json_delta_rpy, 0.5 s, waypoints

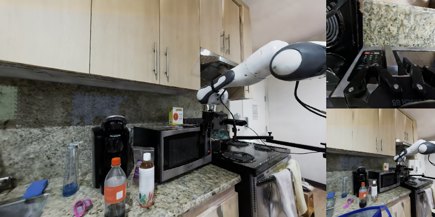R 510 -458 226, 10 -6 -99, 39 92 -1, 57. Camera 367 429 373, 47 -88 5, -88 -47 0

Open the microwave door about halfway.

{"arm": {"position": {"x": 7.9, "y": -4.1, "z": -3.3}, "rotation": {"roll": 0.8, "pitch": -0.5, "yaw": -0.4}, "grip": 0.15}}
